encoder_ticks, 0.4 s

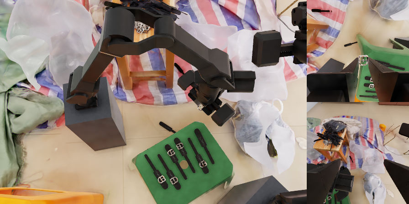R joints -35 70 74 -45 -1 -1, 277 -91 282, 59 48 -65, 63 -78 0, 86. L joints -12 120 73 -43 1 -41, 182 -1 -37, -1 -1 -100, -31 -95 1, 16. Camera -145 -42 742, 31 21 -93, 53 -85 -2
1648,2846,2896,1540,2042,2040,86,1914,3411,2873,1561,2054,1578,16

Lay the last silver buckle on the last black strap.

1648,2846,2896,1540,2042,2040,86,1768,3474,2901,1593,2045,1606,13
